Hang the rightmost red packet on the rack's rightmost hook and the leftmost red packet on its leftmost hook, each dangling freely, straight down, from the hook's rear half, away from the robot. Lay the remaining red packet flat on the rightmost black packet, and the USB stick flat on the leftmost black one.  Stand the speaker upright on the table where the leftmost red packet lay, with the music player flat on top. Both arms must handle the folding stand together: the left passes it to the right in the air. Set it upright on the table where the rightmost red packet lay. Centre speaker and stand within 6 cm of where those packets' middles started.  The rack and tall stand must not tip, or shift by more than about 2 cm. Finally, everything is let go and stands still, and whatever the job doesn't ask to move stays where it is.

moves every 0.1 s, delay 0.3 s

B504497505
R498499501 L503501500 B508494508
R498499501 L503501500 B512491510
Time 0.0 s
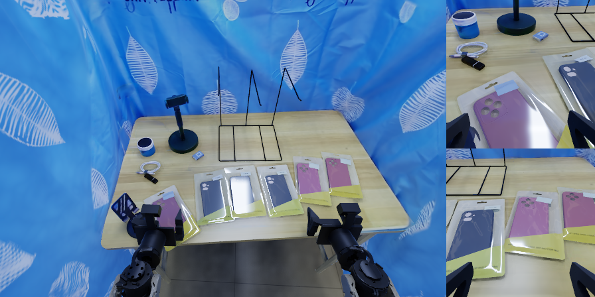C549 R576655324499536593600502500089e570645166 L458658325504537593600499496089e458645166 E500549

L503501500 B515489511
L502501500 B516488512
B516488512
B516488512
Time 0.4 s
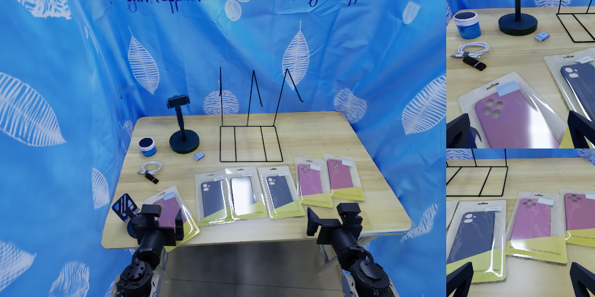C549 R576653325500536593600502499089e570644166 L458656326505537593600499495089e458643167 E500549

B516488513
B516488513
B516488512
B516488512
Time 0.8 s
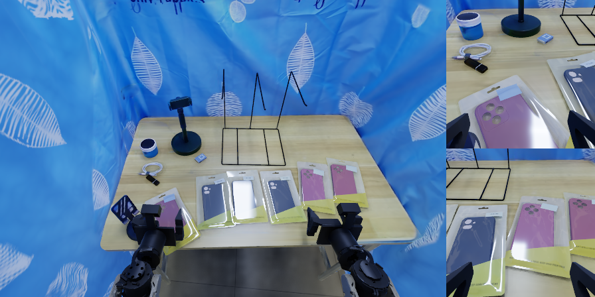C549 R574656325499536593600502501089e570647167 L456660325503537593600499497089e458647166 E500549

B516488512
B516488512
B516488512
B516488512
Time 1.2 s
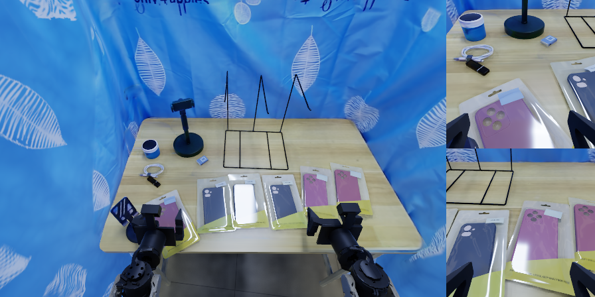C549 R573656323499536593600502501089e569647164 L455660323503537593600499497089e457647164 E500549

B516488512
B516488512
B516488512
B515488512
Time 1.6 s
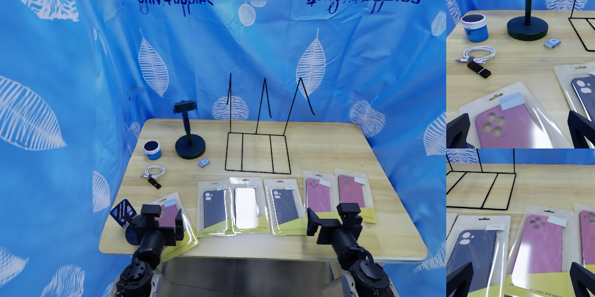C549 R572652325499536593600502500089e566642166 L453655326504537593600499496089e454642166 E500549

B515487512
B515487512
B516487512
B516488512
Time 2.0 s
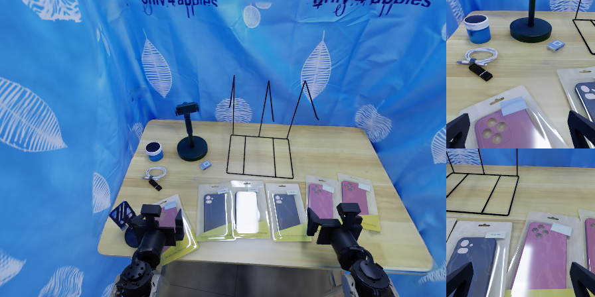C549 R575653326498536593600502501089e571644167 L456657326503537593600499497089e459644166 E500549

B516488512
B516488512
B516488512
B516488512
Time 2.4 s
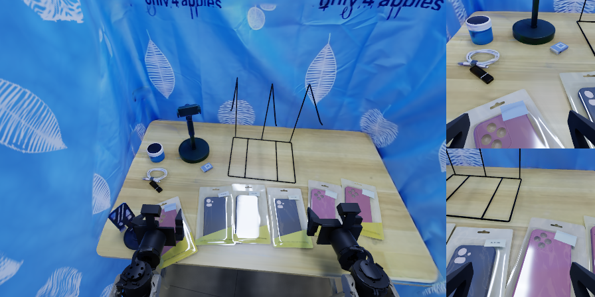C549 R576653325500536593600502499089e569644166 L457657326505537593600499495089e457644167 E500549

B516488512
B516488512
B516487512
B516487512
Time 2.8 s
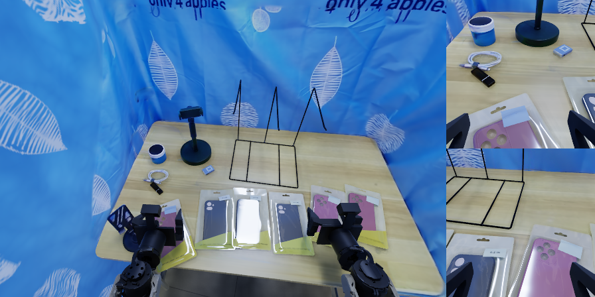C549 R576658324499536593600502500089e571649165 L458662324504537593600499496089e459649165 E500549

B516487512
B516488512
B516488513
B515488513
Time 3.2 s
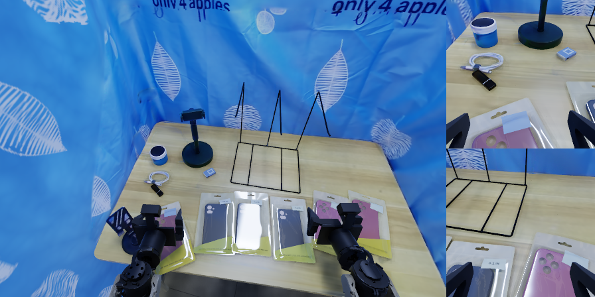C548 R575651327499536593600502501089e571642168 L457654326503537593600499497089e459641167 E500549

B515488512
B515487512
B516487512
B516487512
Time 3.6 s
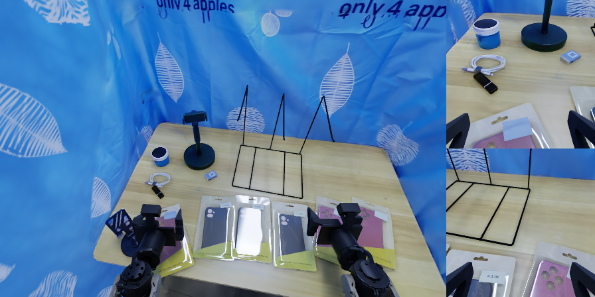C549 R573652330498536593600502501089e569643171 L455656329503537593600499497089e457643170 E500549

B516488512
B512491508
B508494505
B504496502
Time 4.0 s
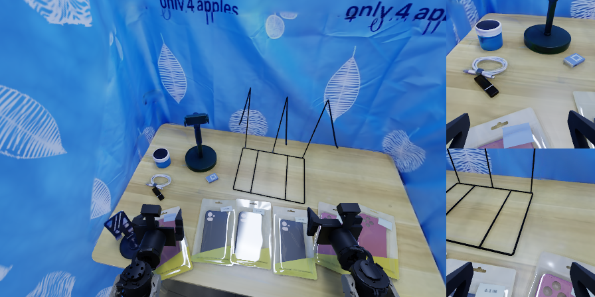C549 R573655323499536593600502500089e567646164 L454659324504537593600499496089e455645164 E500549

hold
hold
hold
R505507494502506500500
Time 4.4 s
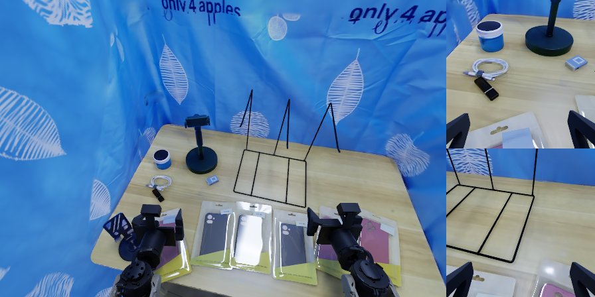C550 R575655321500536593600502500089e569645162 L457658322505537593600499495089e457645163 E500549

R511514488504512500500
R512522481500516501500
R511528478495517502500e483491485
R506517486496511502500e503496491
R504513490494507502500
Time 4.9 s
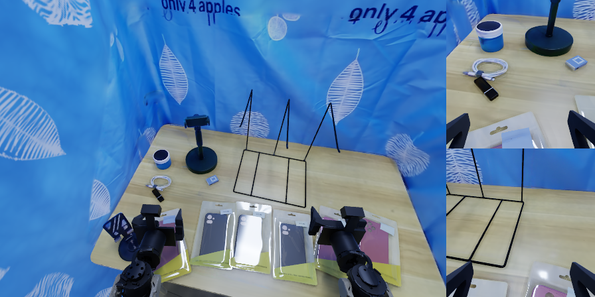C550 R579655320510531594599502489089e565644160 L457658322505537593600499495089e457645163 E500549

R512512490492509501500
R508511491492508502500e501501501
R502509493492506503500e506502503
R503507495492504502500
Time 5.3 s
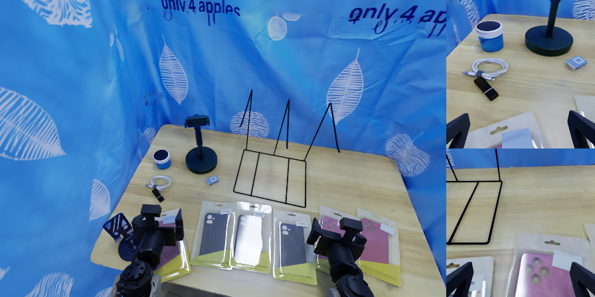C550 R582663313525539589596502472089e561642156 L457658322505537593600499495089e457645163 E500549

R509503496494505501500
R505502497494505502500e505503505
R502504496494505503500e509504506
R501503498494503502500
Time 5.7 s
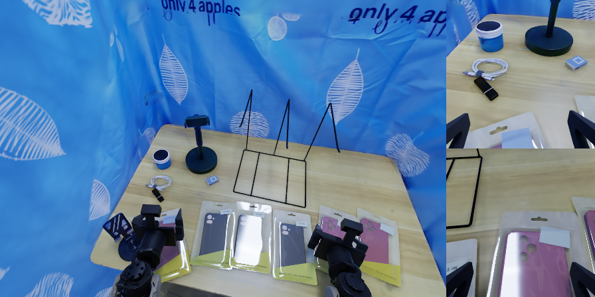C550 R584668310531551581593501464089e560642157 L457658322505537593600499495089e457645163 E500549

R504503497493503501500
R503502498496503501500e508503505
Re511502502
hold
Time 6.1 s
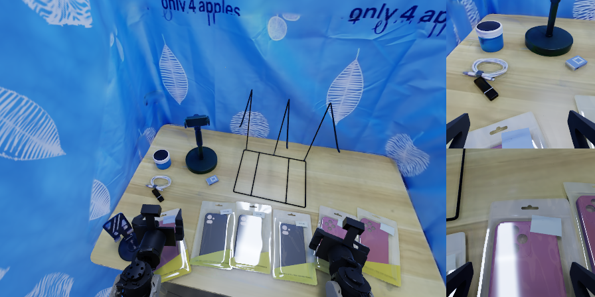C550 R585670308534559573591500458089e560643159 L457658322505537593600499495089e457645163 E500549

hold
hold
hold
hold
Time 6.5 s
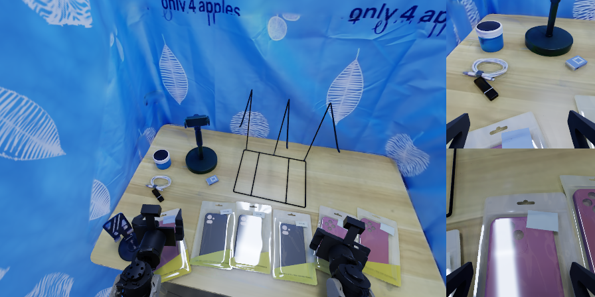C550 R586670307535562571590500455089e562644161 L457658322505537593600499495089e457645163 E500549

R503504506498498501500
R505508510497497502500
R506506511498497501500e522506512
R503508507e525504507
R504509503
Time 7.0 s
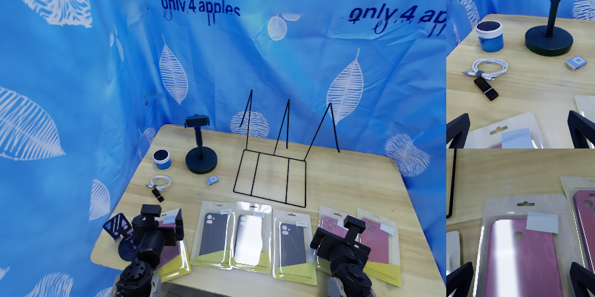C550 R586670308534562571590501456089e563644161 L457658322505537593600499495089e457645163 E500549

R501511501
R499508501
R498508501e511500501
R498508500e513500501
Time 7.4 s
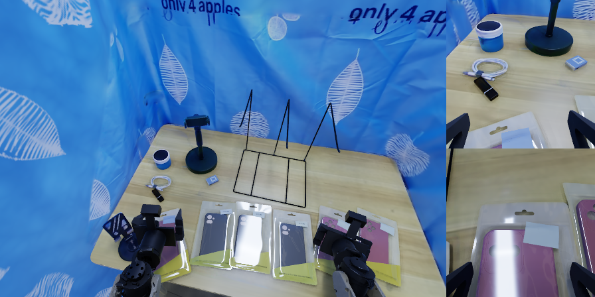C550 R589672311532563571591500459089e570646164 L457658322505537593600499495089e457645163 E500549

R499510500
R503506500
R501504500499500500460
R500502500499500500460
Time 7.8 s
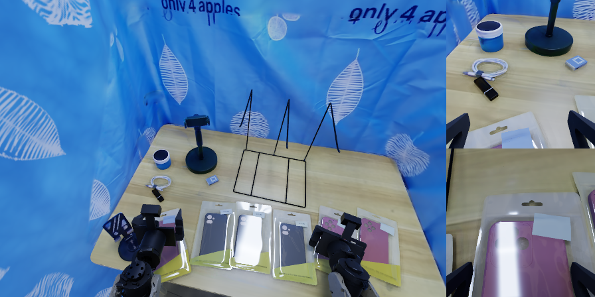C550 R587676311531563571591501459089e572646164 L457658322505537593600499495089e457645163 E500549

R500501500499499500460
R500501500500500500460
R501501500500500500460
hold
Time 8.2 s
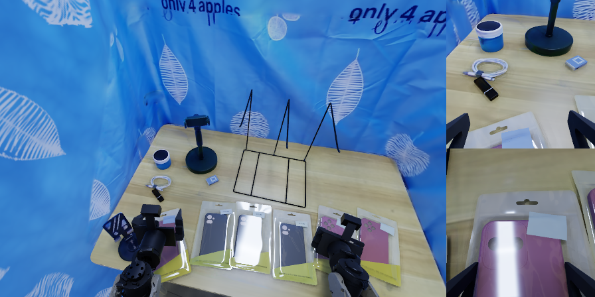C550 R587676311531564571591501459076e573646164 L457658322505537593600499495089e457645163 E500549

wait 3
R499487500502500499490
R499474500504500498490
R485464498508496497490
R471459497512493496490
R463473493509492497490
R465484493505492498490
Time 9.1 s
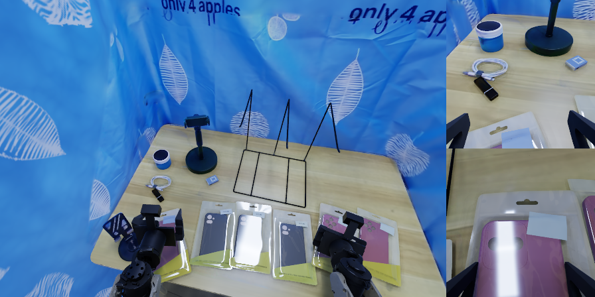C550 R587671312532561573591501459076e573646164 L457658322505537593600499495089e457645163 E500549

R467486495504492498490
R466494496499492500490
R466504495494493501490
R469509496492494502490
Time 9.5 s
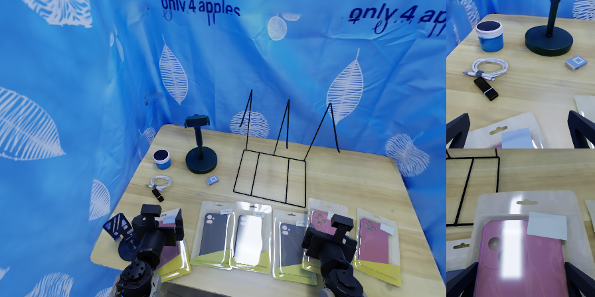C550 R573662309526552581595500469076e576643159 L457658322505537593600499495089e457645163 E500549

R476510499494495502490
R483511500495496502490
R487512499495497501490
R488510499496498501490
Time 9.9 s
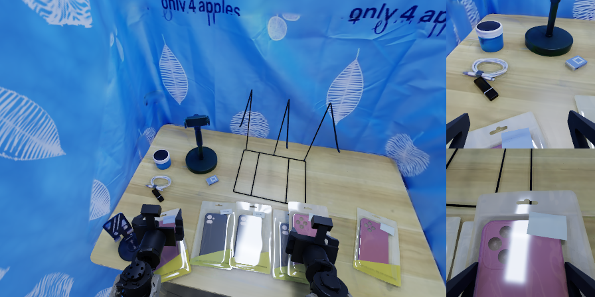C550 R561663308517558580598499479076e577643159 L457658322505537593600499495089e457645163 E500549

R489506499498498502490
R494505500e506501503
R497506500e508501503
R497507500
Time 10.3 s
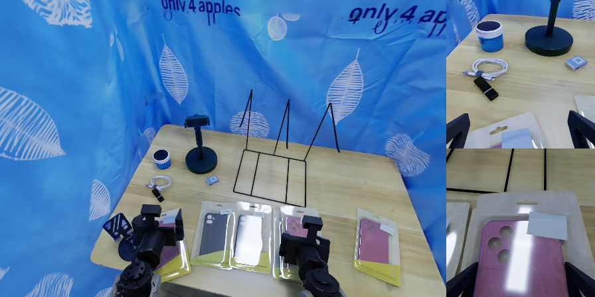C550 R557668307514563577598499483076e576644161 L457658322505537593600499495089e457645163 E500549

R499507500
R499506500499500499490
R499505500
R499501501500500500515
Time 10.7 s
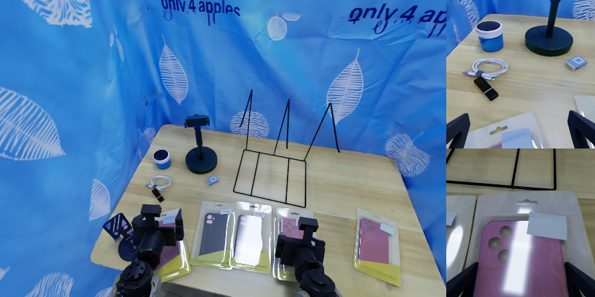C550 R554671307512564576599501484076e576644161 L457658322505537593600499495089e457645163 E500549

R498499501501500500515e504501502
R498499500500500500514e504500501
hold
hold
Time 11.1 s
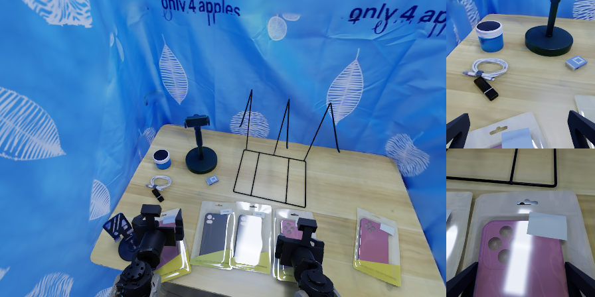C550 R555672307512564576599500483082e577645162 L457658322505537593600499495089e457645163 E500549

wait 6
R500492500502500500500
R500484500503500500500
R500481500503500500500
R501480500503500499500
R501489499
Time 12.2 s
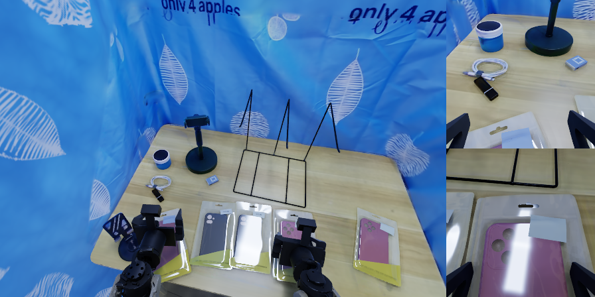C550 R554671307512564576599501484089e577645162 L457658322505537593600499495089e457645163 E500549

R500497499
hold
hold
hold
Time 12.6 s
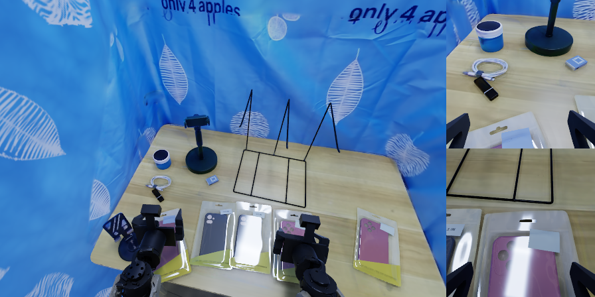C550 R554665308513560579599501483089e578645162 L457658322505537593600499495089e457645163 E500549

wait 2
R506502500e501500499
R519504504499502500500e502500501
R538507508498505500500e502502503
R555508511498507500500e502502505
R565510510497508500500e502503506
R572510507497509500500e503503507
R576507504498510501500e503503507
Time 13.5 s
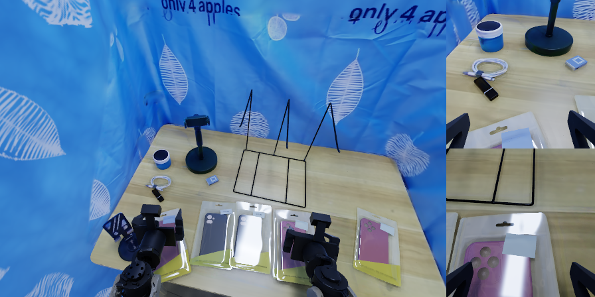C550 R565666309517562577598500479089e579645162 L457658322505537593600499495089e457645163 E500549

R574504500498510502500e503503507
R568503497498509503500e502503506
R557501495499508503500e501502505
R544500494500506502500e500502504
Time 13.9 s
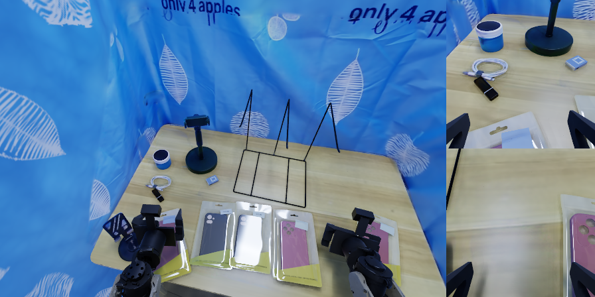C550 R597669311527564572594498466089e581645164 L457658322505537593600499495089e457645163 E500549

R525500496500504502500e500501502
R507502499e499501502
R498502501
hold
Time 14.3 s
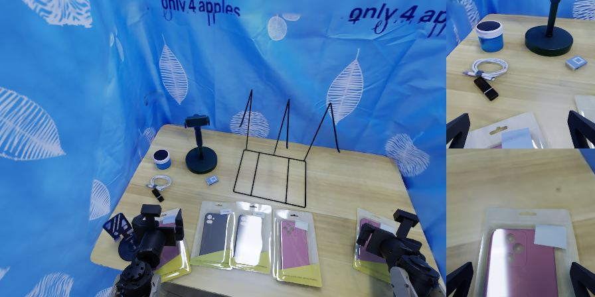C550 R620668309534565568590498457089e583646166 L457658322505537593600499495089e457645163 E500549

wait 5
R500503503
R500505505499500500500
R500506506498500501500
R501504506e517500506
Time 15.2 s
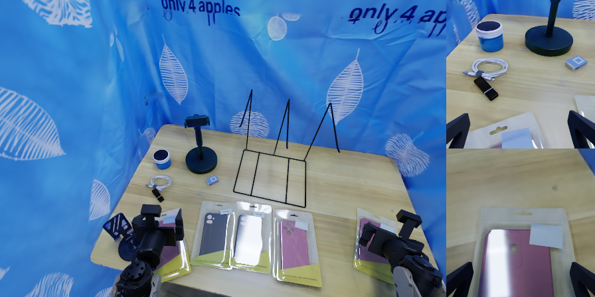C550 R620669309533566567590500456089e582646166 L457658322505537593600499495089e457645163 E500549

R501504506499500500500e522498504
R501504506498499499500
R506501502
R503499501e506499501
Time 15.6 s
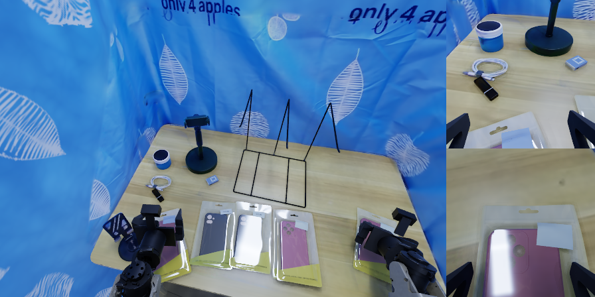C550 R618672311531569566590502456089e583647169 L457658322505537593600499495089e457645163 E500549

Re506499499
R502499500
R502499500
hold
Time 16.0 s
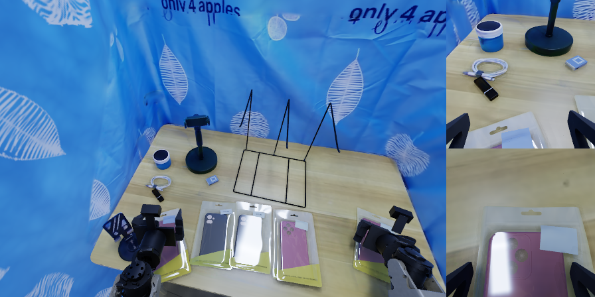C550 R619673312532569565590501456089e587647170 L457658322505537593600499495089e457645163 E500549

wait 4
R502503500
R502507501
R503509501
R502509500e521494497
R499508500e524493496
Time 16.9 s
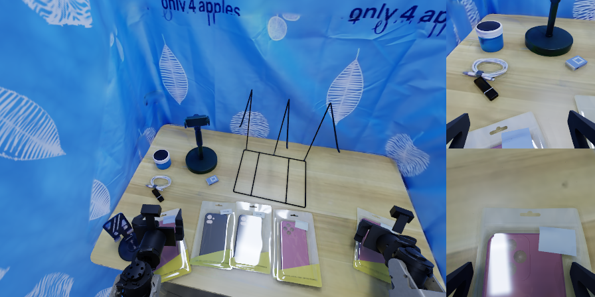C550 R620673312532569565590500455089e589646170 L457658322505537593600499495089e457645163 E500549

R502508499
R504506499
R500505499500500500460
R499502500500500500460e506498499
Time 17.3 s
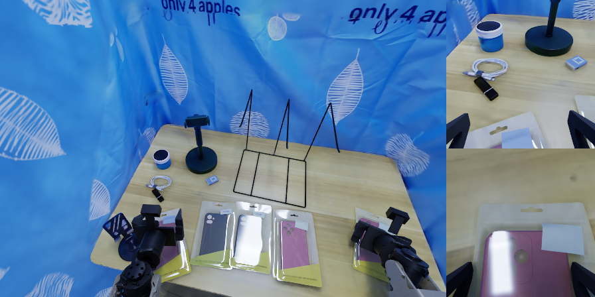C550 R619676313531569565590501457089e594645169 L457658322505537593600499495089e457645163 E500549

R499502499500500500460e506498499
R498503499500499501460
R499504499499499501460
R500503499499500501460
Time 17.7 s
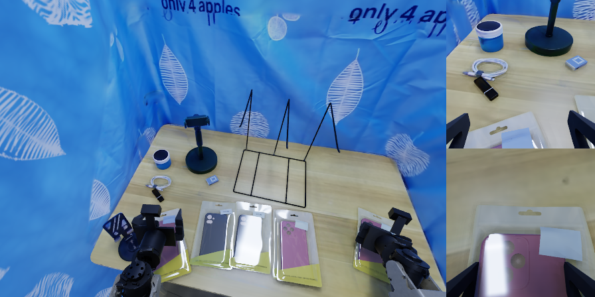C550 R621676313533568565589500455076e596644169 L457658322505537593600499495089e457645163 E500549

R500502499
R500502499
R500502500
hold
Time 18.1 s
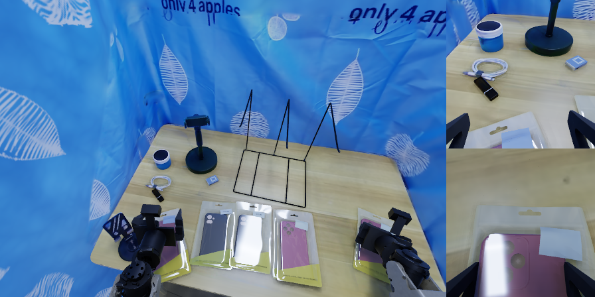C550 R621676313532568566590500455076e597644169 L457658322505537593600499495089e457645163 E500549

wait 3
R499487500503500499490
R498472500505500497490
R480462503511499495490
R463456507517497494490e502494487
R457464508516497495490e500495489
R465473505513498495490
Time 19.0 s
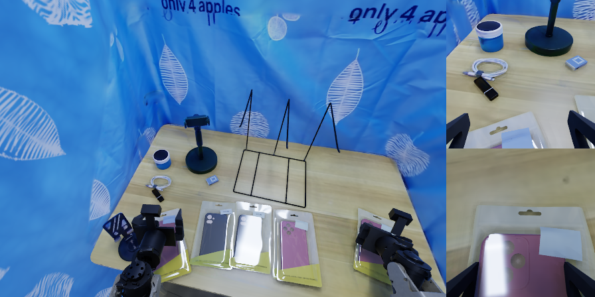C550 R620673312533566567590500456076e597643167 L457658322505537593600499495089e457645163 E500549

R472473506513499494490
R482478505510499496490
R478477505510498497490
R473475506512498496490e488503498
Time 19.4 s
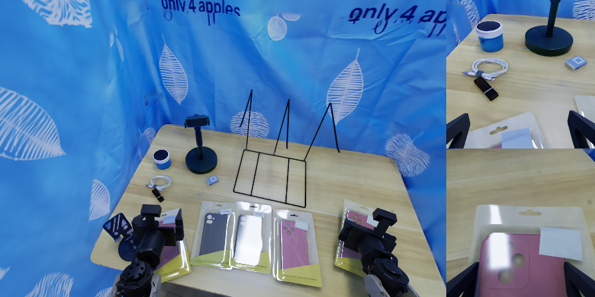C550 R603664314534551579591502459076e595642163 L457658322505537593600499495089e457645163 E500549

R468472506513498496490e484504499
R477478505510499498490
R478477505511499497490
R475472505513499495490
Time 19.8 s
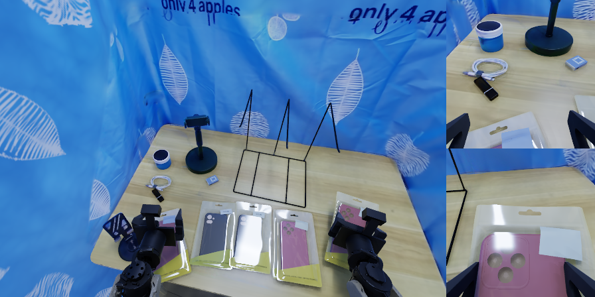C550 R594657316534539585593501462076e594642162 L457658322505537593600499495089e457645163 E500549

R470471506514499496490
R470467505517498495490e488503501
R475462503520497493490e490502500
R478463500520497494490
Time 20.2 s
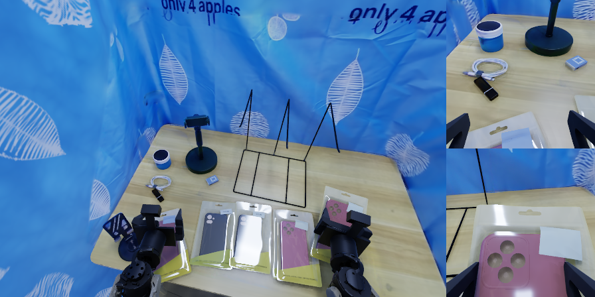C550 R583651317533526591594502465076e590643162 L457658322505537593600499495089e457645163 E500549

R481464498520497494490
R487463497520497493490
R490463496521497493490
R492463496521497493490e502501502
